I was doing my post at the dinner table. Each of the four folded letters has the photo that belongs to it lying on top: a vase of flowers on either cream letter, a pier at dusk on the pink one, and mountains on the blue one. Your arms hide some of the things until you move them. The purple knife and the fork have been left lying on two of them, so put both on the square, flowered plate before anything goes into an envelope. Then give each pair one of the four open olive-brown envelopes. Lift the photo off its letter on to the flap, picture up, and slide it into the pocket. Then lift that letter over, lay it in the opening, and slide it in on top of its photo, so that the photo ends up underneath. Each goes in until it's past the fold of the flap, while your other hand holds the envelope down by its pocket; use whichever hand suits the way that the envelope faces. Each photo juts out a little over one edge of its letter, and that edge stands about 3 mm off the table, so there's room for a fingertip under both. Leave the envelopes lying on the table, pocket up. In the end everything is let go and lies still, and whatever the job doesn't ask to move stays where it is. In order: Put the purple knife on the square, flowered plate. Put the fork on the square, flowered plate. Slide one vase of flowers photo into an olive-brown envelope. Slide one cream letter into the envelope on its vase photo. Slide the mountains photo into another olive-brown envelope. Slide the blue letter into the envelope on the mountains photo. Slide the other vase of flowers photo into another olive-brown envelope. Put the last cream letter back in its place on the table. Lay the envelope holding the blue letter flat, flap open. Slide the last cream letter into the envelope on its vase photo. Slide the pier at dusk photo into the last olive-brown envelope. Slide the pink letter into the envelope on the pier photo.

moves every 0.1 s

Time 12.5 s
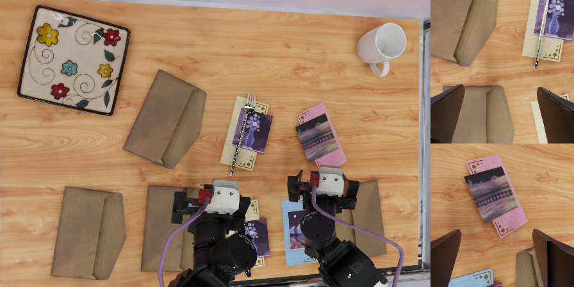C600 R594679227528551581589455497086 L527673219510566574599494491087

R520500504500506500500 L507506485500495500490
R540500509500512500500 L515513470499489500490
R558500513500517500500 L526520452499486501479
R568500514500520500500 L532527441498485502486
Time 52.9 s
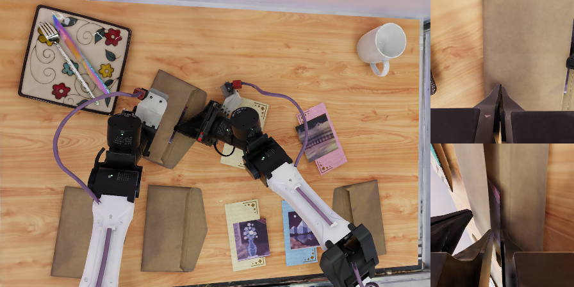C600 R514709253425555536551583477010 L493707254524580554592499460000

R521473489499498496500 L500509493496500500500
R525456487501498500500 L500509493496500500500
R539445487503495504500 L500509493496500500500
R552436492506493509500 L500509493496500500500
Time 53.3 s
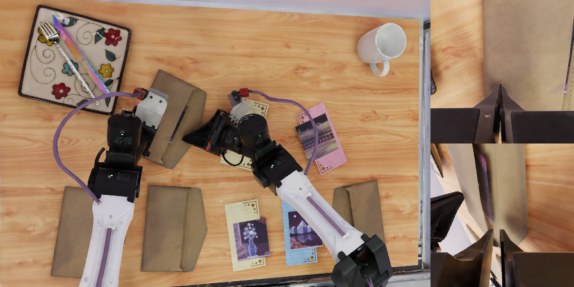C600 R521706246426560532555580475010 L493707254524580554592499460000

R572443496507490511500 L500509493496500500500
R585456497508488511500 L500509493496500500500
R588469494507486510500 L500509493496500500500
R587476489507484510500 L500509493496500500500
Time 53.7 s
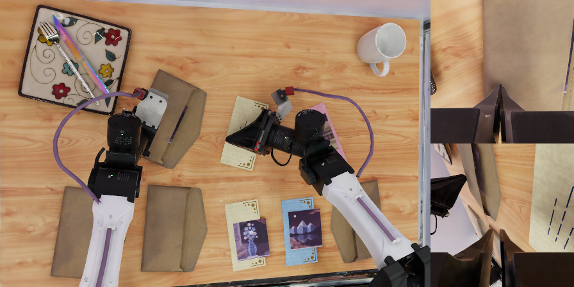C600 R547700247422555529550584478010 L493707254524580554592499460000

R584476487507484510500 L500509493496500500500
R584474486507484510500 L500509493496500500500
R565483492507487510500 L500509493496500500500
R546494496507490509500 L500509493496500500500
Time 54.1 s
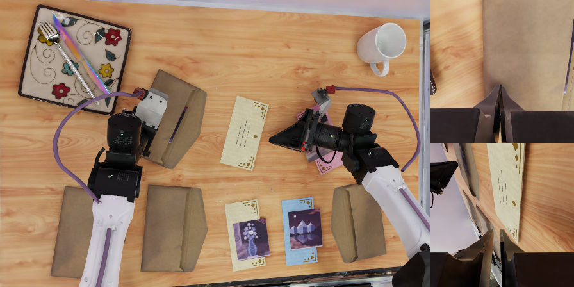C600 R573700246417550526547587484010 L493707254524580554592499460000

R515503499506492507500 L500509493496500500500
R493514500503494505500 L500509493496500500500
R485520501500495502500 L500509493496500500500
R482519502500496500500 L500509493496500500500
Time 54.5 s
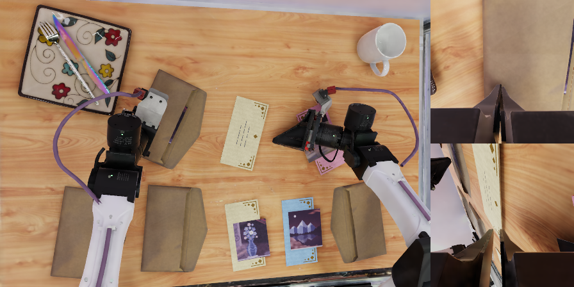C600 R574706245416549522547587486010 L493707254524580554592499460000

R484510503500497499500 L500509493496500500500
R487503507 L500509493496500500500
R492495510 L500509493496500500500
R496493512 L500509493496500500500
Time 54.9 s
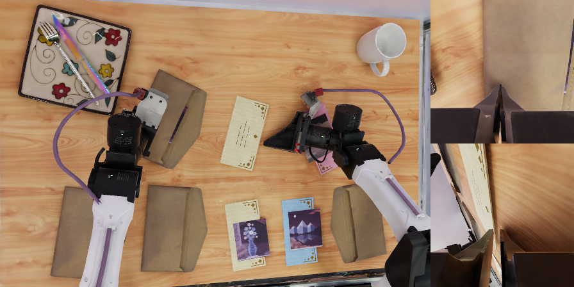C600 R571710244416550520549586487010 L493707254524580554592499460000

R498493511 L500509493496500500500
R499493510 L500509493496500500500
R499493510 L500509493496500500500
R499493510 L500509493496500500500
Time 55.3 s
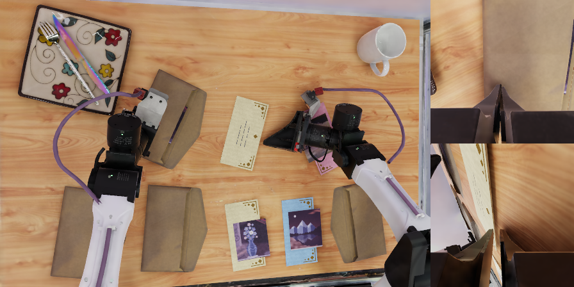C600 R571710245416550520549586487010 L493707254524580554592499460000

R499493508 L500509493496500500500
R499494505 L500509493496500500500
R500497501 L500509493496500500500
R500498500 L500509493496500500500
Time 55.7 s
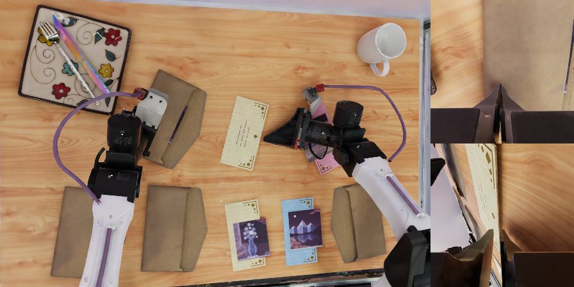C600 R570708247416550521548587488010 L493707254524580554592499460000

L500509493496500500500
L500509493496500500500
L500509493496500500500
L500509493496500500500
L500509493496500500500
L500509493496500500500
R500506501501500500500 L500509493496500500500
R499513503 L500509493496500500500
R488514505 L500509493496500500500
R478513506 L500509493496500500500
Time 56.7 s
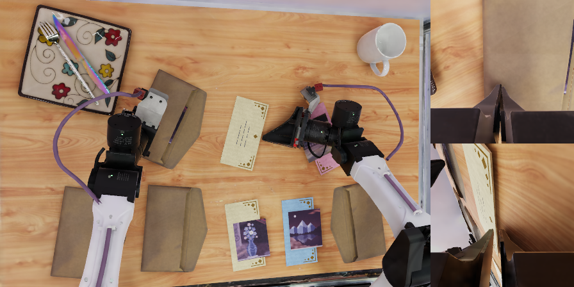C600 R569710248415548522547588489010 L493707254524580554592499460000

R477510505500500498490 L500509493496500500500
R479510501499500497490 L500509493496500500500
R486503501499501497495 L500509493496500500500
R493495504500502497500 L500509493496500500500
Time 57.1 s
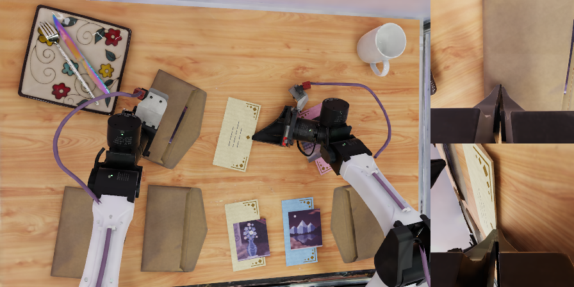C600 R563710248415548520547588489001 L493707254524580554592499460000

R497495505500502497500 L500509493496500500500
R498496503 L500509493496500500500
R498487501501501499499 L500509493496500500500
R497477500502501499499 L500509493496500500500
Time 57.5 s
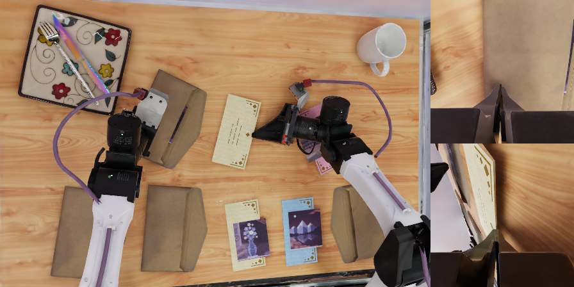C600 R562709249415548521547588490001 L493707254524580554592499460000

R502461499501502501499 L500509493496500500500
R506444498499504502499 L500509493496500500500
R487442496499510498499 L500509493496500500500
R467448493498515493499 L500509493496500500500
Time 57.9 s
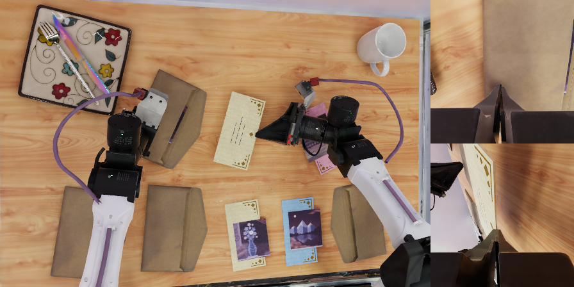C600 R561698250416548524546588487001 L493707254524580554592499460000

R448471487496517489499 L500509493496500500500
R432493479495516486499 L500509493496500500500
R442515485496512489499 L500509493496500500500
R461526496498511492499 L500509493496500500500
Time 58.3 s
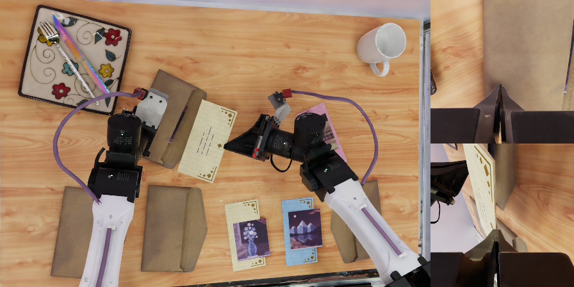C600 R539693242422556527553583482001 L493707254524580554592499460000

R481531508500509495499 L500509493496500500500
R492539517500508496499 L500509493496500500500
R494535514499506496499 L500509493496500500500
R493521512501504497499 L500509493496500500500
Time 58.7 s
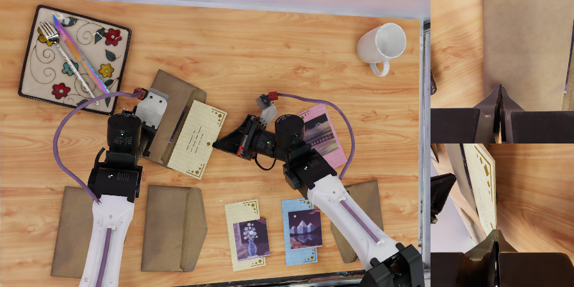C600 R536705243426561528556579476001 L493707254524580554592499460000

R492503510503503499499 L500509493496500500500
R493494509505502500499 L500509493496500500500
R496495507504502500499 L500509493496500500500
R498499506503502499499 L500509493496500500500
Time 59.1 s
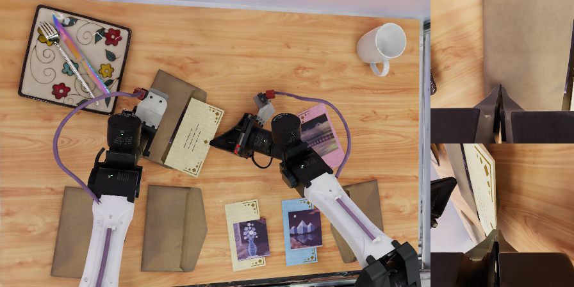C600 R535705244426560529555580477001 L493707254524580554592499460000

R499500505503502499499 L500509493496500500500
R499500505503502499499 L500509493496500500500
R499500504503502499499 L500509493496500500500
R499500503 L500509493496500500500
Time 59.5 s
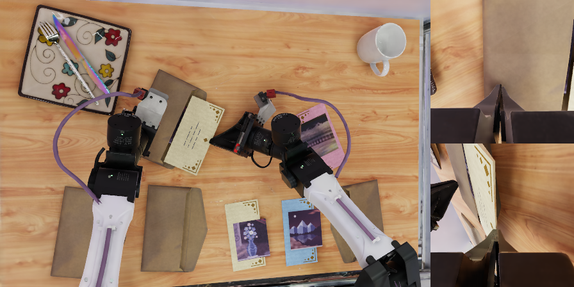C600 R535704246426560531556580477001 L493707254524580554592499460000

L500509493496500500500
L500509493496500500500
L500509493496500500500
L500509493496500500500
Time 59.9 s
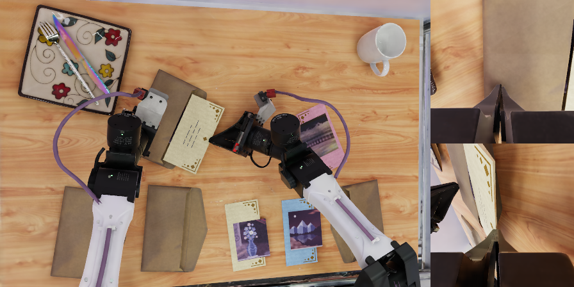C600 R534704246427560532556580478001 L493707254524580554592499460000

L500509493496500500500
L500509493496500500500
L500509493496500500500
L500509493496500500500
L500509493496500500500
R495503502499500501499 L500509493496500500500
R490506506498501501499 L500509493496500500500
R482506510499501503499 L500509493496500500500
R475505513501501505499 L500509493496500500500
R472503514503501506499 L500509493496500500500
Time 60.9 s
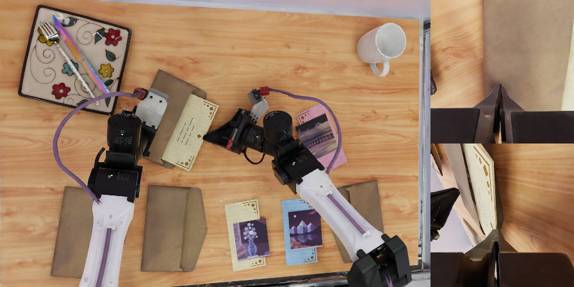C600 R530707248426559532554581477001 L493707254524580554592499460000

R471501515504501506499 L500509493496500500500
R472501516503501506499 L500509493496500500500
R473502517503501505499 L500509493496500500500
R475503516502501504499 L500509493496500500500
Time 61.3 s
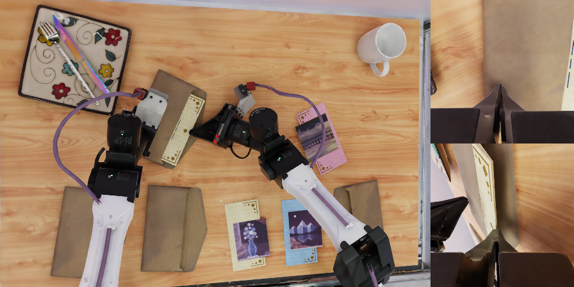C600 R522708252423554533549584479001 L493707254524580554592499460000

R476505514 L500509493496500500500
R482503511 L500509493496500500500
R488502508 L500509493496500500500
R494502504 L500509493496500500500
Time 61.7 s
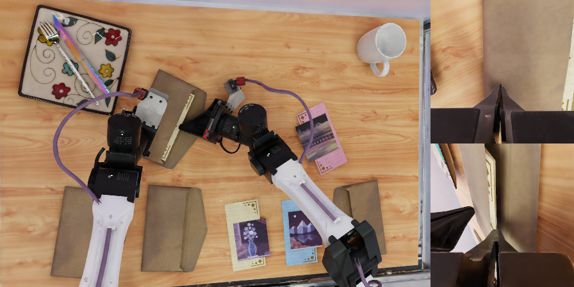C600 R516709254421551534547586480001 L493707254524580554592499460000

R498501504 L500509493496500500500
R499502503 L500509493496500500500
R499502502 L500509493496500500500
R499503502 L500509493496500500500
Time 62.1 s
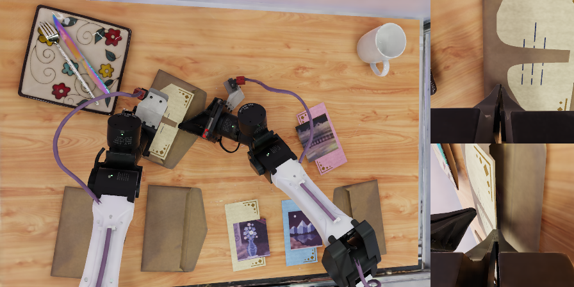C600 R516708255421551535547586480001 L493707254524580554592499460000

R500504501 L500509493496500500500
R500503501 L500509493496500500500
R500503500 L500509493496500500500
L500509493496500500500
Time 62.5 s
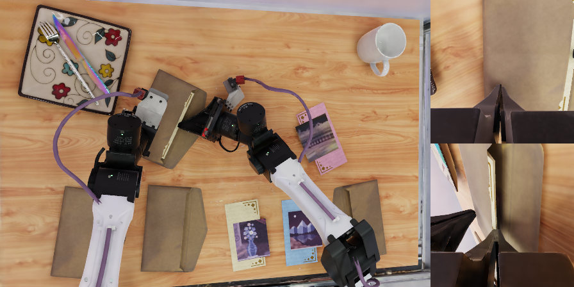C600 R516709255422552535547586479001 L493707254524580554592499460000

R500502499 L500509493496500500500
R500502499 L500509493496500500500
R501502499 L500509493496500500500
L500509493496500500500
R500502499 L500509493496500500500
L500509493496500500500
L500509493496500500500
L500509493496500500500
R500501499500499499514 L500509493496500500500
R500501499500499499509 L500509493496500500500
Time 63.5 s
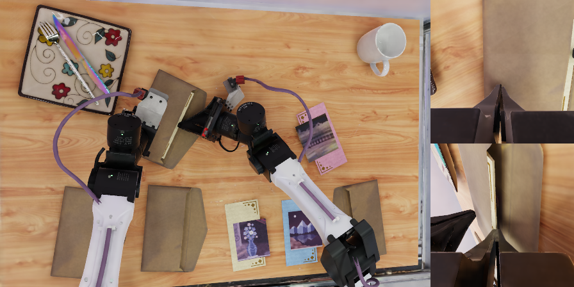C600 R516709255422552535548585479007 L493707254524580554592499460000

R500501499500499500507 L500509493496500500500
L500509493496500500500
L500509493496500500500
L500509493496500500500
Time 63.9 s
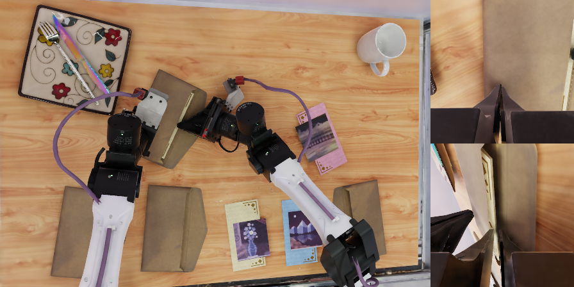C600 R516709255422553534548585478009 L493707254524580554592499460000

L500509493496500500500
L500509493496500500500
R501491500503499501500 L500509493496500500500
R502484500503499501500 L500509493496500500500
R506472498503499501500 L500509493496500500500
R510460495 L500509493496500500500
R522451488502498501500 L499502499499500500500
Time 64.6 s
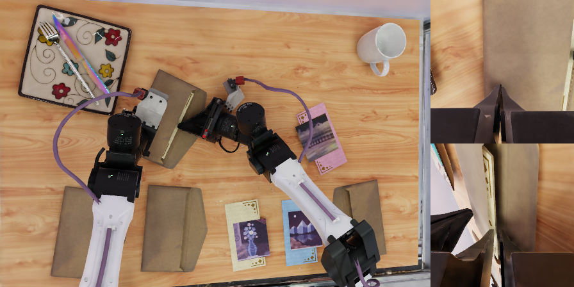C600 R516709254422553534549585479009 L493707254524580554592499460000

R532443482502497502500 L499494506503500500500
R549446472503494502500 L500475508507500499500
R564456466503491503500 L500456510511500498500
R576472457502489502500 L499445511514499498500
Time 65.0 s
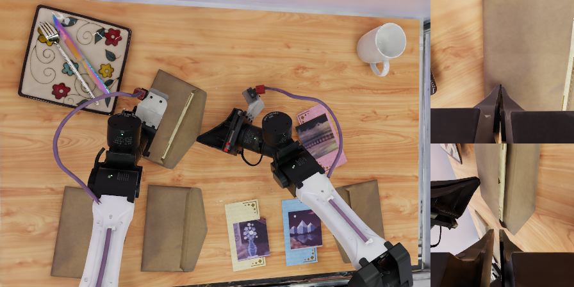C600 R529698245421554530550584481009 L493706254524581554592499460000

R579482452502487502500 L499434512517498498500
R578486447502485502500 L501435494515493498500
R576486443502483503500 L502443475513489498500
R575486440502483503500 L506454451508485498500
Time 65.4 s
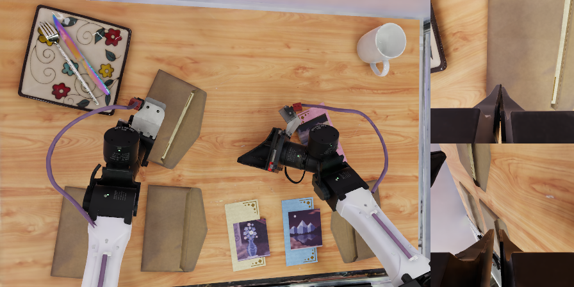C600 R553697233419554521553584486009 L491699247521579558593502464000

R575487436501482503500 L510461439505483497500
R575489433501482503500 L514463434505481497500
R574489430500482503500 L512465433504480497500
R574490428499482504505 L510467434505479496500
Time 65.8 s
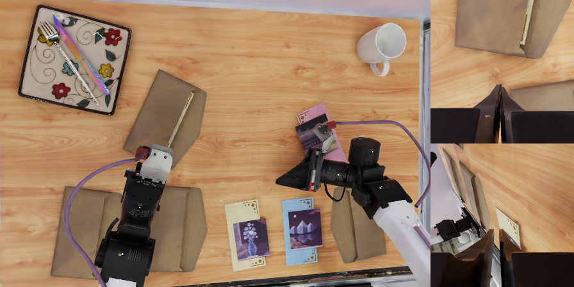C600 R577696219417555512555584495009 L496695222513582556597502475000

R573489425498482504505 L509469435505479496500
R571488425497482505500 L510479444506481495500
R569485426498481505500 L511488454507484494500
R568484432499482506500 L508502476507488495500
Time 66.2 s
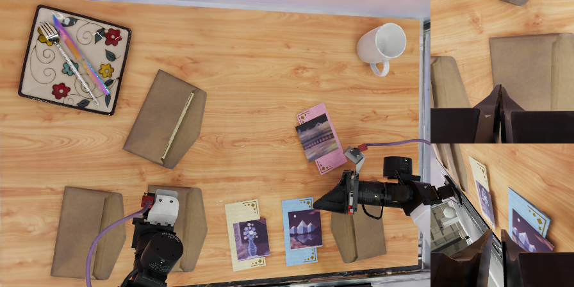C600 R601696204416555503555584503013 L499693202507583556599501485000

R569488437498483505500 L505511493507491495500
R555501445497487504500 L503506506508493495500
R541511452497490504500 L506498513509495495500
R513518466496493503500 L509487518511496494500
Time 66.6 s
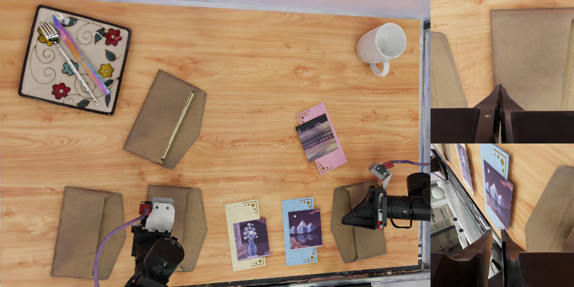C600 R620699193416554498554584510013 L498701197503585552599503489000

R493523476495496503500 L510482519512497494500
R480521480493498501500 L510482518512497494500
R478521484494499499500 L509482517511497494500
R480513486494500498500 L509482517511497494500
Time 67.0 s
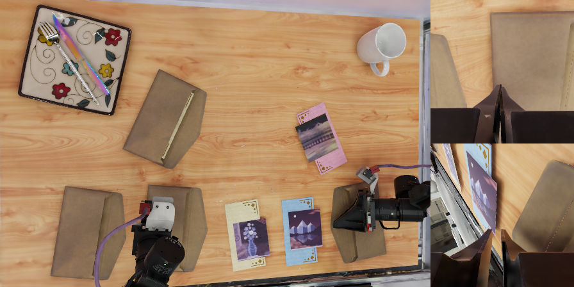C600 R617706190417555493554583512013 L498700197503585553599503490000

R482506486494501498500 L509482516511498494500
R488500488494502499500 L509483515510498494500
R491495489494503500500 L507485512509499495500
R495492491495503500500 L504490508506499497500
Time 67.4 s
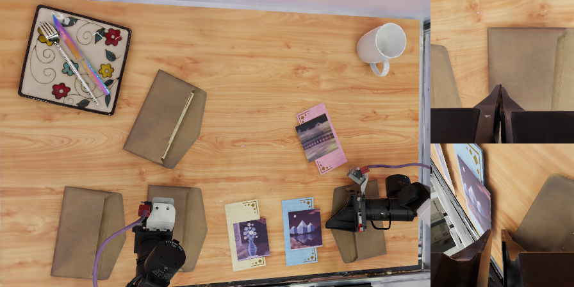C600 R614709189418556492555583511013 L500697201506580560600499492000

R495491491495503501500 L502495504503499498500
R495491490495502501500
R495491490496502501500
R496491491496502501500 L499502499
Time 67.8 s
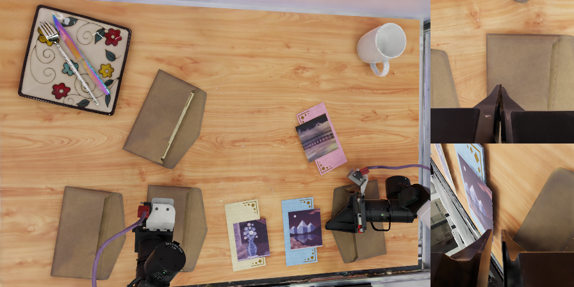C600 R614709188418556492556583509013 L500696202506578562600498493000

R497493494497501501500 L499502499
R498495496497501501500 L499502499
R498497496497501501500 L499502499
R498497496497501501500 L499502499
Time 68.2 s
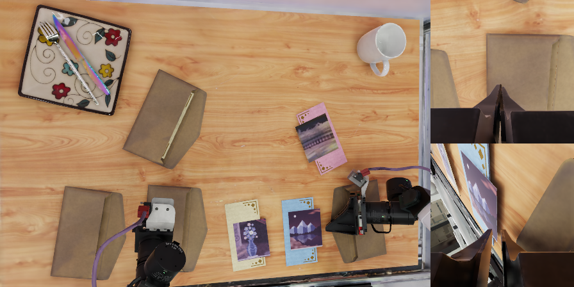C600 R613708187418556492556583508013 L500696202506578562600498493000

R499497497 L499502499
R499498499 L500501499
L500501499
L500501499
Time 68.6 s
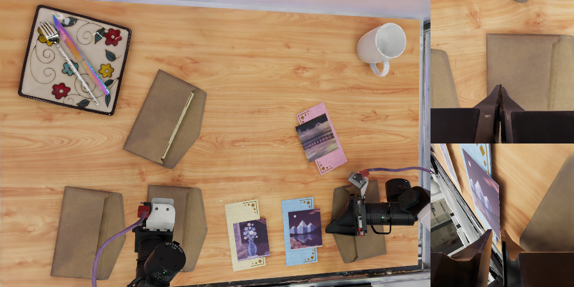C600 R613707186417556491555583506013 L500696202506578562600498493000

hold
R501505501
R501510502501500499500
R501514502501501499500
R500518502
R494516501
R487513500500501499500
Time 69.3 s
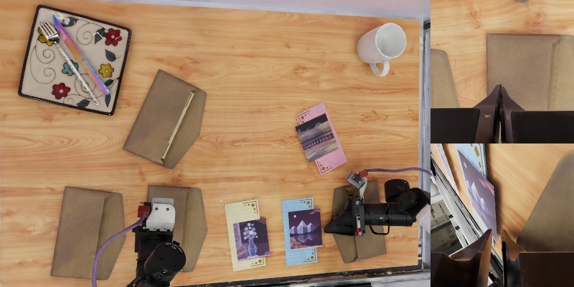C600 R612709185418556492556583505013 L500696202506579562600498493000

R487506500
R491499502
R498498507504500500500
R500499508504501500500
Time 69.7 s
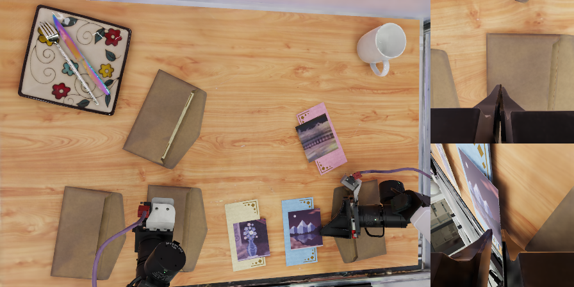C600 R609709184418557490557582504013 L500696201506579561600498493000

R500501506503500500500
R500501506503500500500
R500502506503500500500
R500501506503501501500
R500501506503501501500
R500502506503500500500
R500502505
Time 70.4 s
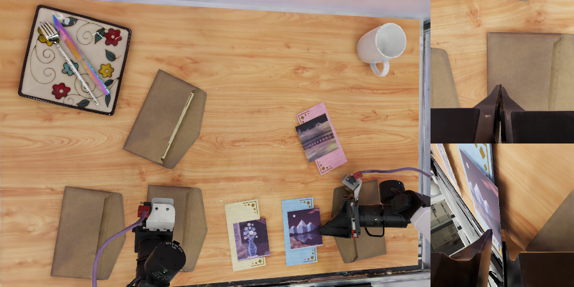C600 R609709185418557491556582504013 L500696201506579561600498493000

R500502504
R500501503
R500500502
hold
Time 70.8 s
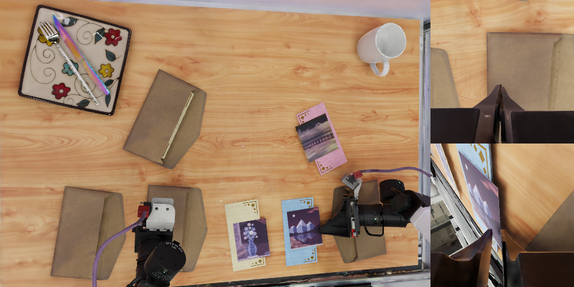C600 R609709185418557492557582506013 L500696201506579561600498493000

hold
hold
R500498501500500500487
R500497500500500500487
R499497500500500500492 L502509503501501500500
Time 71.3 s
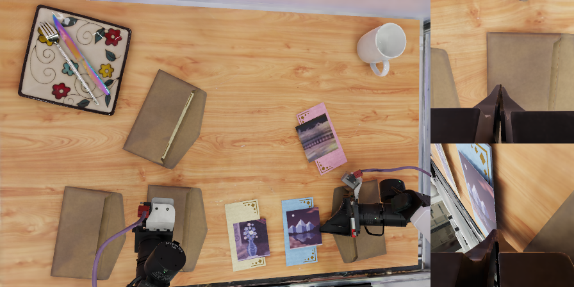C600 R609709186418557492557582506001 L500696201506579561600498493000

R499497499 L503518505502501499500
R500486502505500499500 L503525504
R501474505510500498500 L502528502
R499458502504501504499 L502522503502500498500
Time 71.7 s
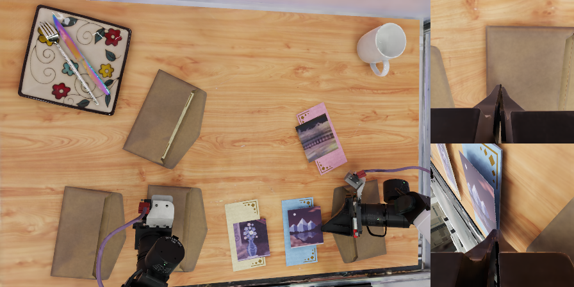C600 R610706187419559496558581512001 L500704200505581559600500493000

R496447497495503511499 L503516504503500498500
R479454496488505513499 L502512501501500499500
R463463496486508512499 L501510497499500499500
R444478497489510507499 L500511493497500499500
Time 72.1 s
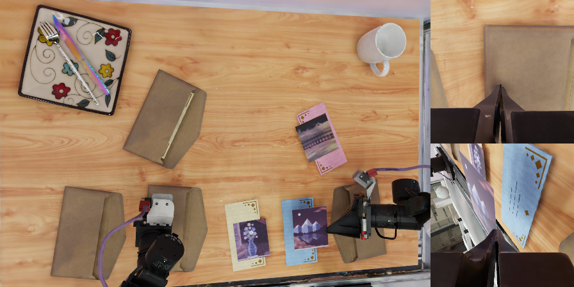C600 R604694189415552496552585507001 L500707200505580559600499492000

R431487501493511502499 L499512490496500500500
R425496502496512499499 L499512490496500500500
R426501508497514497499 L499512490496500500500
R427504512498516497499 L499512490496500500500
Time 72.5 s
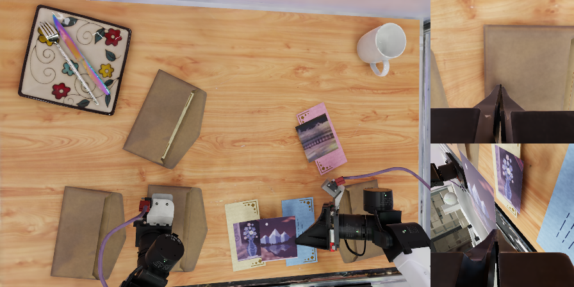C600 R581691184416554496554584503001 L500707200505580559600499492000

R428505514498517497499 L499512490496500500500
R430508516500517495499 L499512490496500500500
R431509517501518494499 L499512491496500500500
R437514517503516494499 L499512491496500500500
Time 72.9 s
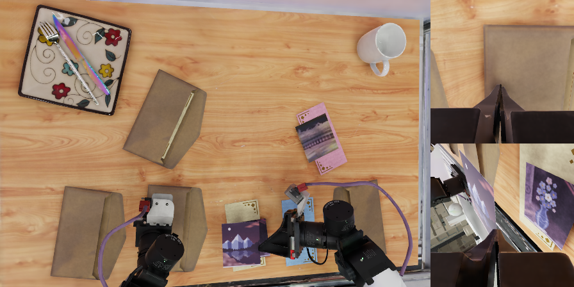C600 R558691182418557498557582500001 L500707200505580559600499492000

R443520517503515494499 L499512491496500500500
R458531518502513494499 L499512490496500500500
R468535520503511494499 L499512490496500500500
R476533523505509495499 L499512490496500500500
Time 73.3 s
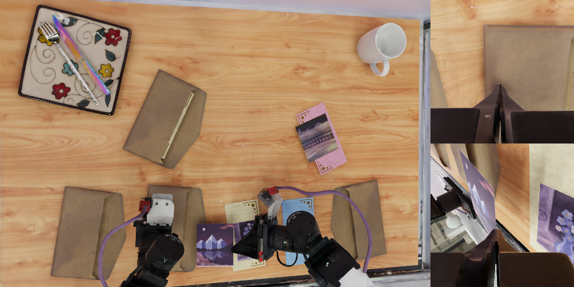C600 R546700180422563499563577494001 L500707200505580559600499492000

R479531523507507496499 L499512491496500500500
R481522521507506498499 L499512491496500500500
R484514518507505499499 L499512490496500500500
R489506518507505500499 L499512490496500500500
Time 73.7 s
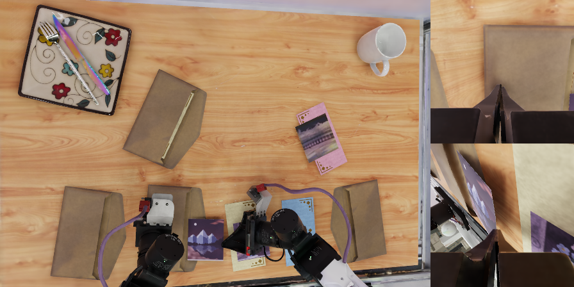C600 R542707180424565500565575493001 L500707200505580559600499492000

R492503518506505500499 L499512491496500500500
R495504517506505500499 L499512490496500500500
R496504515505504500499 L499512490496500500500
R497504515505504500499 L499512491496500500500
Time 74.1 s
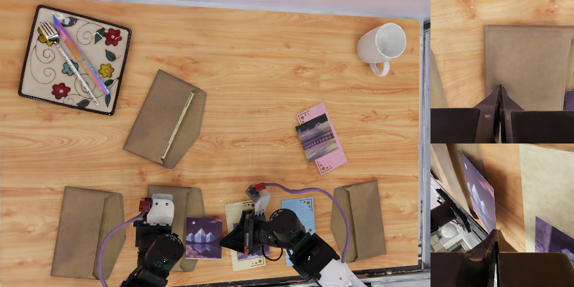C600 R541707181424565501565576494001 L500707200505580559600499492000

R497505514505504500499 L499512491496500500500
R497504513505504500499 L499512490496500500500
R498502511504503500499 L499512491496500500500
R499501507502502500499 L499512491496500500500
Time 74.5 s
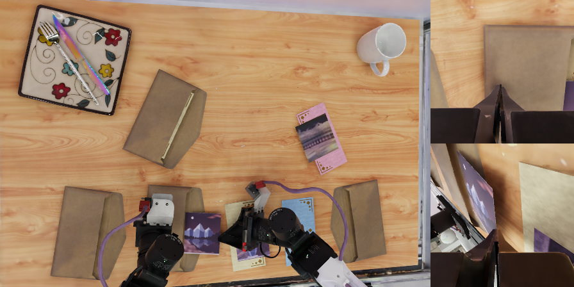C600 R540708184424565506565576495001 L500707200505580559600499492000

R500500503 L499512490496500500500
L499512490496500500500
L499512491496500500500
L499512491496500500500
L499512490496500500500
L499512490496500500500
L499512491496500500500
L499512490496500500500
L499512490496500500500
L499512490496500500500
L499512491496500500500
R494500501500503500507 L499512491496500500500
